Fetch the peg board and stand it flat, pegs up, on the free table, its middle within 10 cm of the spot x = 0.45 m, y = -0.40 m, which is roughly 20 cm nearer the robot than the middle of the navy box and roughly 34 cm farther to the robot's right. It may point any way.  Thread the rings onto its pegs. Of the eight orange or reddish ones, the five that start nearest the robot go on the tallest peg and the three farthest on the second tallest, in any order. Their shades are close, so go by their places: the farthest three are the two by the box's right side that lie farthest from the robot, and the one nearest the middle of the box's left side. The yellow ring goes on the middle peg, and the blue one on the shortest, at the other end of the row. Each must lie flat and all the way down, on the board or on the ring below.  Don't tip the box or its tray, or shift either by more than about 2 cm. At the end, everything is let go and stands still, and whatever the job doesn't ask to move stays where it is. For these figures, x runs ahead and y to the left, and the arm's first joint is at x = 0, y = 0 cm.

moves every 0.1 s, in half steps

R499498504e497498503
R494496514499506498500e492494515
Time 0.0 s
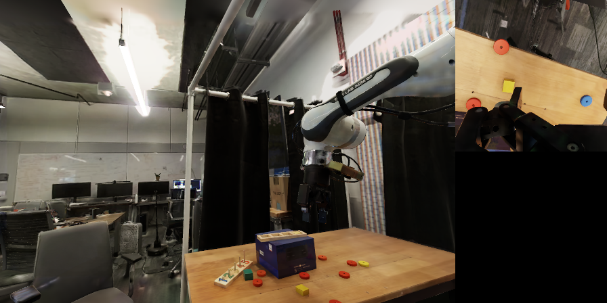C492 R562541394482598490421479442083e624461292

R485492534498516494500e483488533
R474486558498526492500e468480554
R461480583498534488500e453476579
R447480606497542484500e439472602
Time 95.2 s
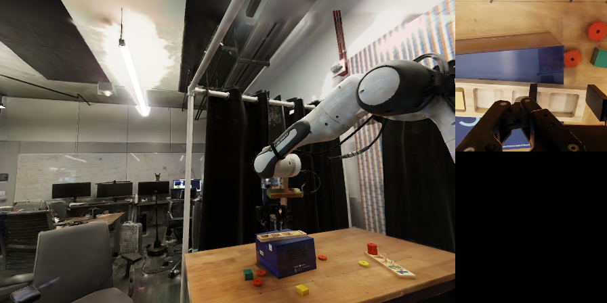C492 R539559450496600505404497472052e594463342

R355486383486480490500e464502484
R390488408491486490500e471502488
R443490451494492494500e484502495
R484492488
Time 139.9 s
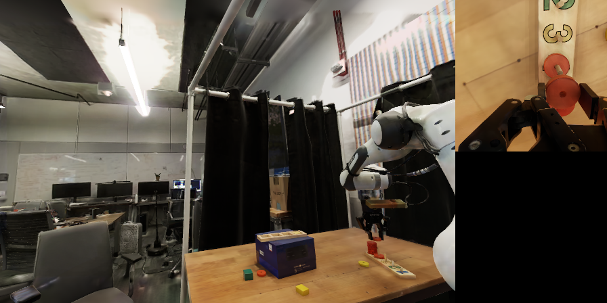C492 R663579472500600499401500514036e626476364

R490494482
R491494484
R495494483
R497492484
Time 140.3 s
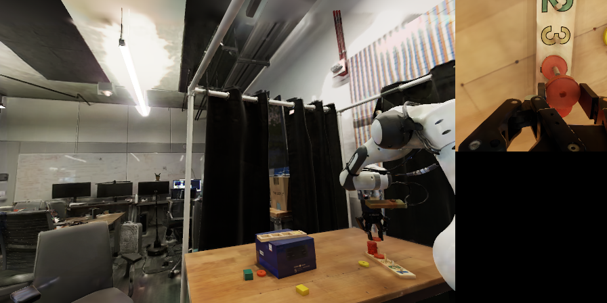C492 R662579471499600499401500513036e625475364

R498492486
R500494492
hold
hold
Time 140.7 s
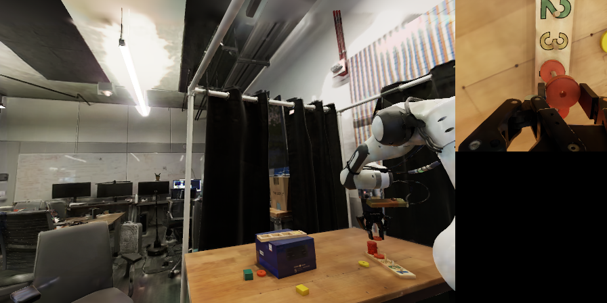C492 R662578469500600500401500513036e625474362

R503504503
R504504505
R504502505
R502502506
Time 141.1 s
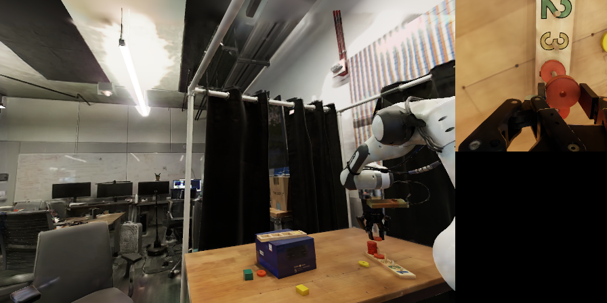C492 R662578469500600500401500513036e625473361

R501502504
R501502504
R501502504
R501502504
R501514504
R501524504
R501530504
R501532504
R501530502
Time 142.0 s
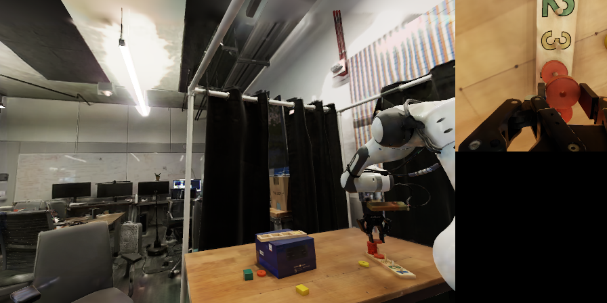C492 R662582470500600500401500513036e625475363

R500526500
R500520500
R500518500
R499518498
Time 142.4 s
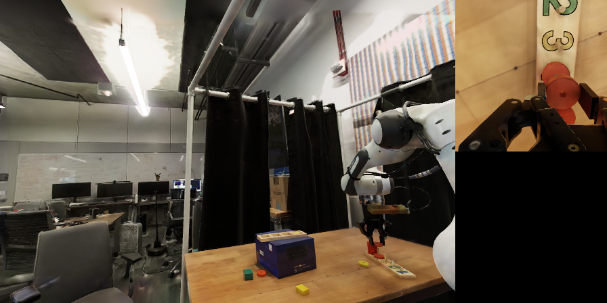C492 R662585470500600500401500513036e625475364

R499514498
R499510498
R499506498
R499504498
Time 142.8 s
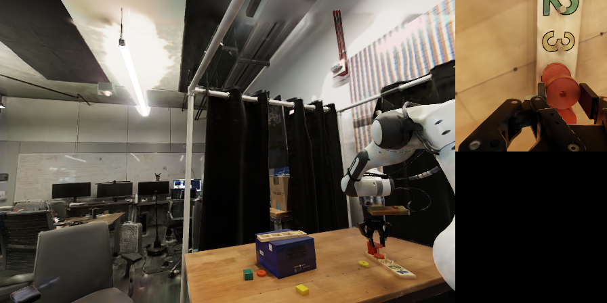C492 R662586470500600500401500513036e626476364

hold
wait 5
R500502500
R500506500
R500508500
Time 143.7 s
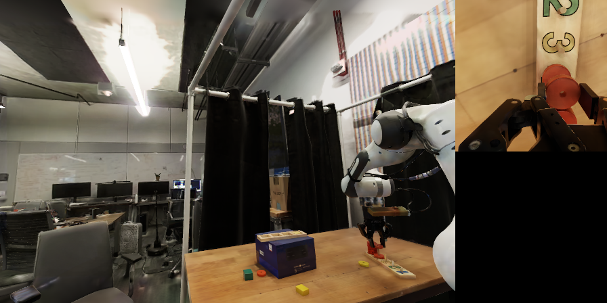C492 R662586470500600500401500513036e626476364

R500510500
R501512502
R501512502
R501508502
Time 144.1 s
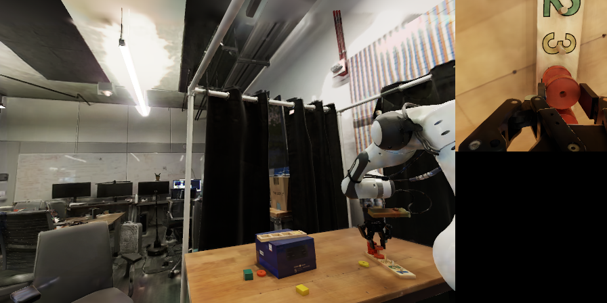C492 R662588470500600500401500513036e626476365

R501504502
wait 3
R500518500
R500538500
R500542500
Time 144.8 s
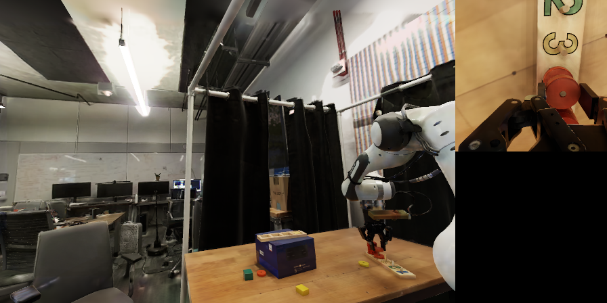C492 R662591470500600500401500513036e626477365

R500538500
R500526500
R500514500
R500506500500500500516
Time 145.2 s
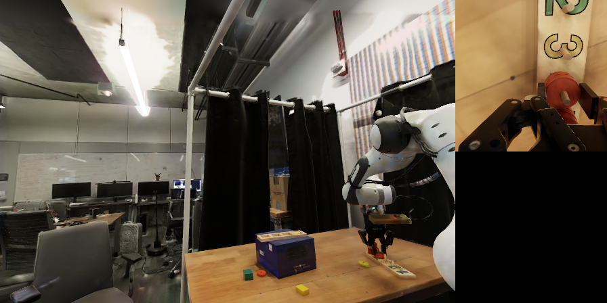C492 R662594470500600500401500513036e627478367

R500506500500500500516
R500500500500500500516
R500496500500500500510
R500462500
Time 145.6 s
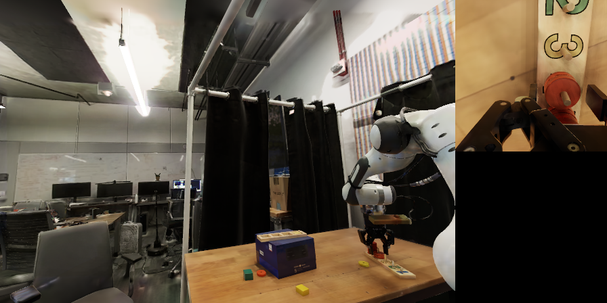C492 R662594470500600500401500513052e626478367

R500430500
R482386495
R465354488
R437342480
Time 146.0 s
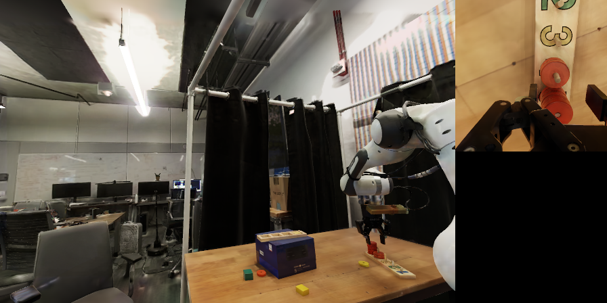C492 R661581471501600502401500512052e624474363

R416342473
R407360470494502502500
R406378468494504502500
R437422473494506500500
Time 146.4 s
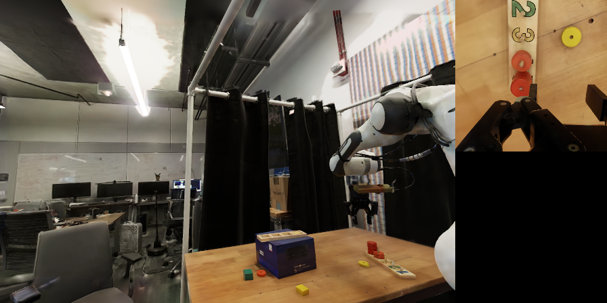C492 R648560470500600503400500509052e619468355

R466458477494506500500
R490486480494508500500
R499500482494508500500
R501500483494508500500
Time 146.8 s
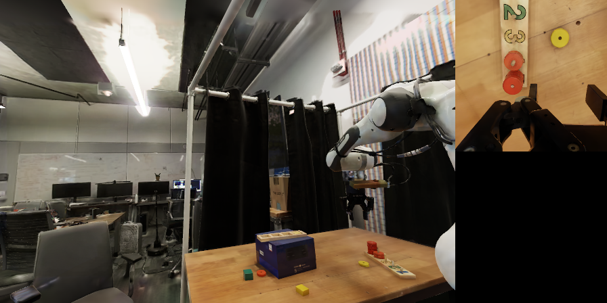C492 R645557469500600502401500510052e618467353

R501498483494506500500
R500496487496504499500
R501496491
R501494496
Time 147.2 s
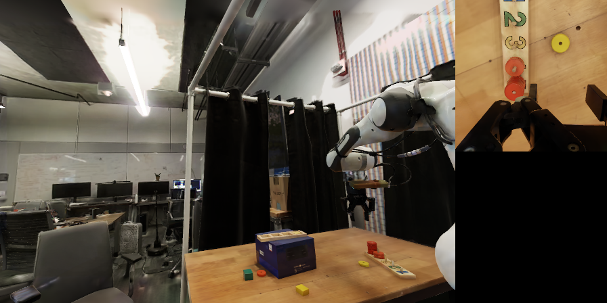C492 R645558467500600500401500512052e618467352

R499494498
R497494499
R498496501
hold
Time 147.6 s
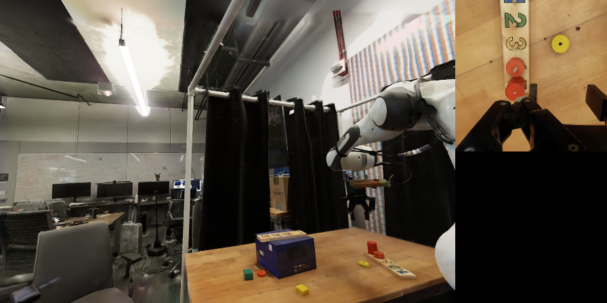C492 R645557467500600500401500512052e618466352

hold
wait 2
R496502501e499500503
R486502502499502498500e497500503
R470502505499506498500e493502504
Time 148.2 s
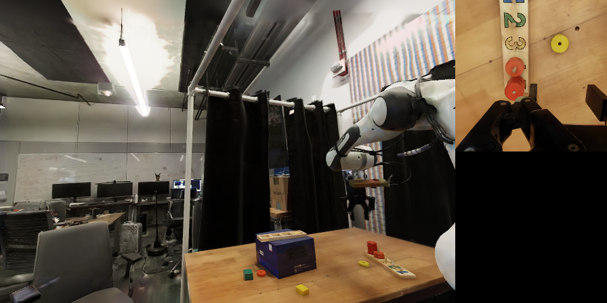C492 R645557467500600500401500513052e617466352

R450504509497508497500e487502506
R433506512496510495500e480502508
R414506514498512492500e473502508
R398506517497516490500e468502510
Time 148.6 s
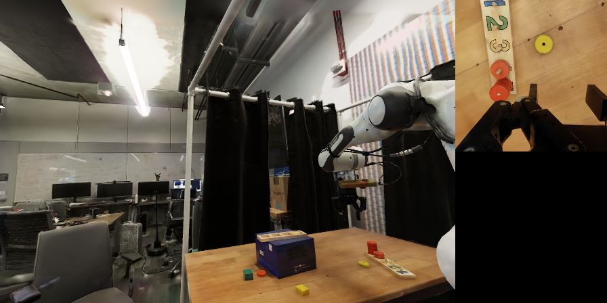C492 R634557469503600499402503518052e615466353

R387508514498518488500e464504511
R376508513498520488500e461504510
R369510509500522487500e457504511
R361510505502524485500e455504510
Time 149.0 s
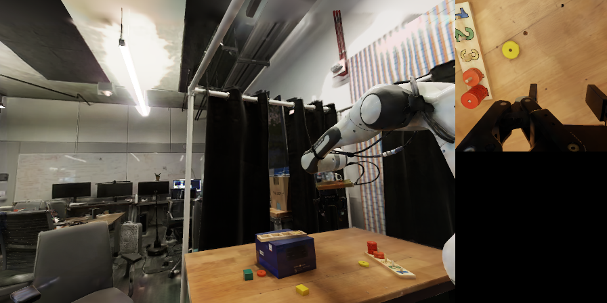C492 R614557470508600498404509528052e609466353

R354512501504526484500e452506508
R348512497505526484500e450506507
R342514490507528483500e447506506
R340512484510528484500e445506504
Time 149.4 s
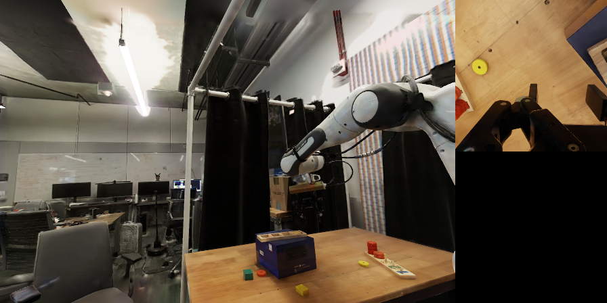C492 R590557469516599499410515541052e602466353

R340512478512528484500e444508501
R341510472514528485500e445508498
R345508466517528486500e444508496
R348508463519528488500e445508492
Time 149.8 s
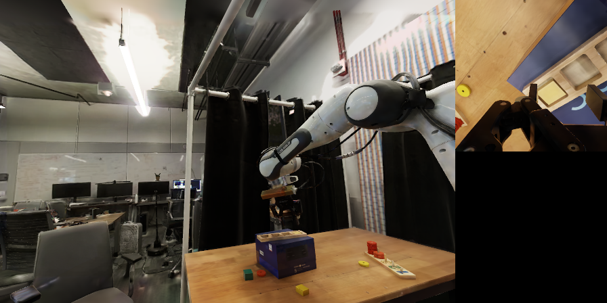C492 R564558463524597505418517554052e594467351

R353506457521526487500e445508492
R358506454522526489500e446508489
R363506450522524491500e448508489
R371506450521524494500e450508486
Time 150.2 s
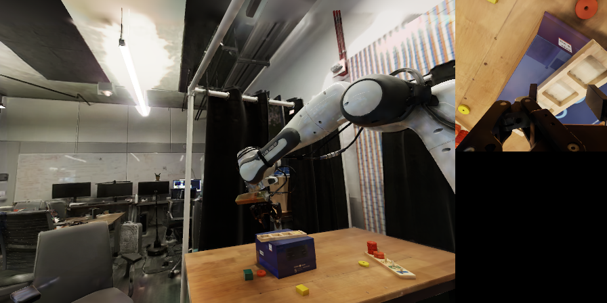C492 R541557454529595513426514566052e587467348

R382506450522522495500e454508487
R393504451522520497500e456508486
R402504455520518498500e460508487
R414504458518516499500e463508488
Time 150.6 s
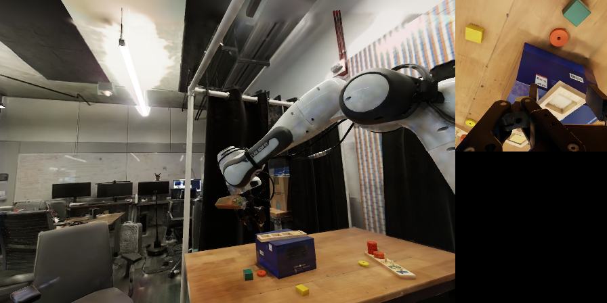C492 R524557445532592521434506574052e582467345

R426504464515512500500e468508491
R441506472513510500500e470508492
R454506481510508499500e476508497
R470506490506506498500e479508500
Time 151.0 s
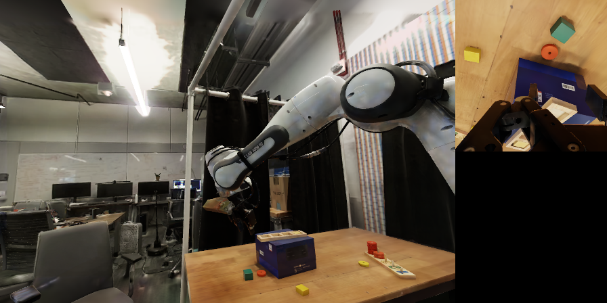C492 R515556440533591526437500578052e580467343

R482508497e482508503
R489508504
R492508507
R492508507
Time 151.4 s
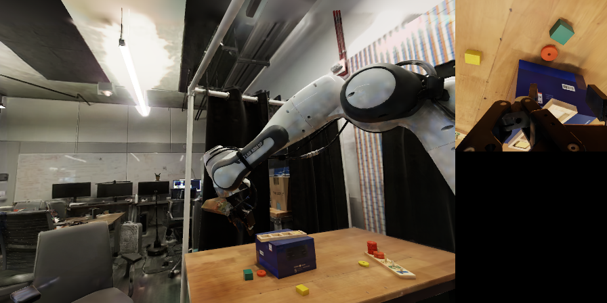C492 R515556439533591526438500579052e579467343

R491508505
R490508503
R492506502
R496504501
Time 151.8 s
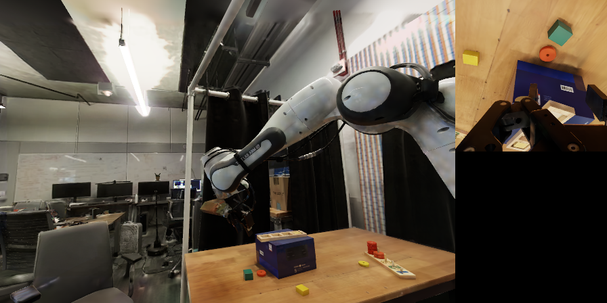C492 R514557440534590526438500579052e578468343

R498500501
hold
hold
R501500496
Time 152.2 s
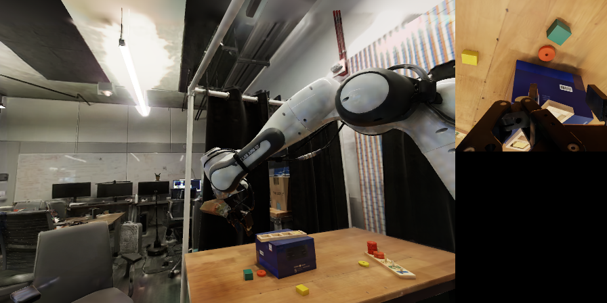C492 R513557440534590526439500579052e577468344

R501500496
R501500496
R501500496
R501500496
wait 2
R513526507
R523554514
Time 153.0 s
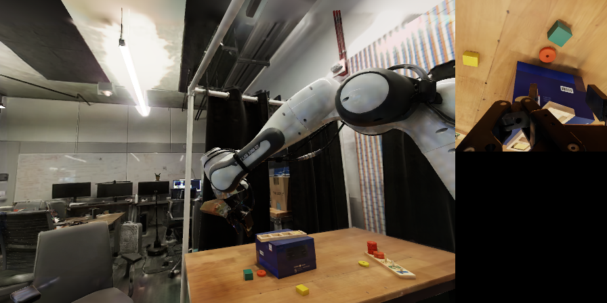C492 R514558440534590525439501579052e577469344

R529574520
R530590529
R531596534
R530592535
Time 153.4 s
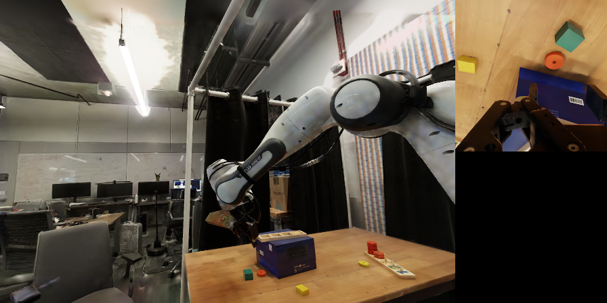C492 R519570442535591523439503580052e576470346

R530592535505498503500
R530590537505498503500
R528586535507498502500
R527584534507498502500
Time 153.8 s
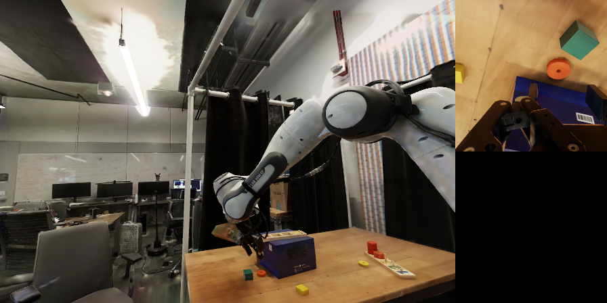C492 R524582446535591523439503579052e575473350

R522576531507498502500
R518566526507500502500
R513556523507500502500
R510546520508500504500
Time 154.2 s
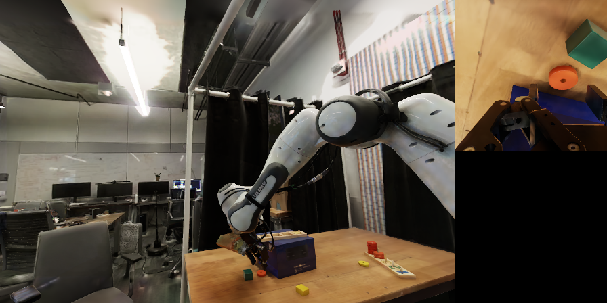C492 R527592449535591523439504579052e574475354

R505534517508500504500
R505528515508500504500
R504526513507500502500
R504526513507500502500
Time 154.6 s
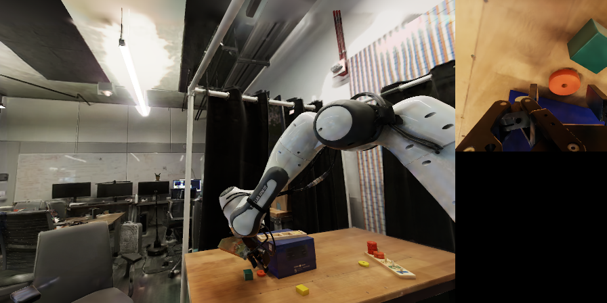C492 R528595450535591523439504579052e573477355

R504526513507500502500
R505528515508500504500
R505528515508500504500
R504522513508500504500
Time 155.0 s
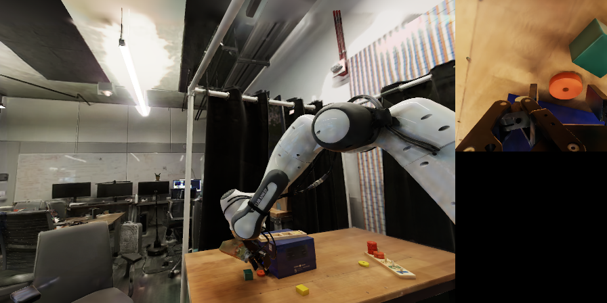C492 R529597451535591523439503579052e572477356

R501516510507500502500
R499512509507500502500
R498510507508498504500
R496510508508498504500
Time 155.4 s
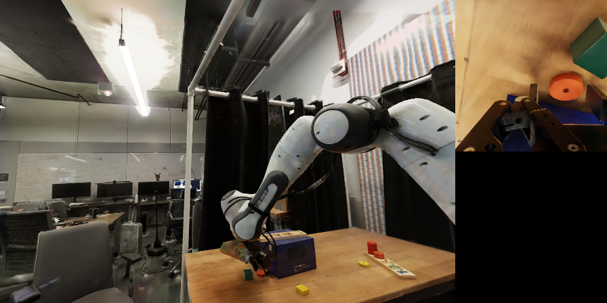C492 R529598451535591524439503579052e572478356

R498510507505500503500
R499508504
R499506503
R499504503
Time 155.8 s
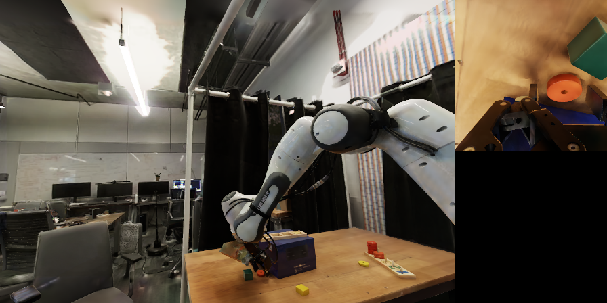C492 R530599452534591525439501579052e572478357

hold
hold
hold
hold
